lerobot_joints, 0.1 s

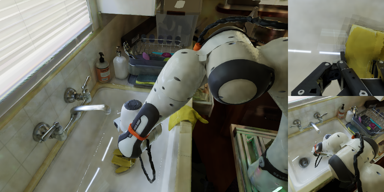R joints 8 44 -8 -117 32 168 -35, 591 -27 15, 12 3 -99, -12 99 2, 39. Camera 391 433 828, 18 -73 -66, -97 -24 0
{"j1.pos": 7.7, "j2.pos": 44.1, "j3.pos": -7.6, "j4.pos": -116.7, "j5.pos": 31.9, "j6.pos": 167.5, "j7.pos": -35.4, "grip.pos": 44}

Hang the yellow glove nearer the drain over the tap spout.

{"j1.pos": 8.9, "j2.pos": 43.9, "j3.pos": -9.8, "j4.pos": -116.5, "j5.pos": 31.0, "j6.pos": 167.4, "j7.pos": -34.5, "grip.pos": 1}
